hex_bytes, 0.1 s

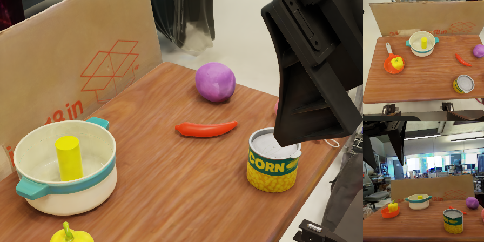R 104 258 379, -60 67 44, 58 -2 81, 74. Camera 494, 0 58 82, 100 0 0

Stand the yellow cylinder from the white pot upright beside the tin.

83780388D80080080024B
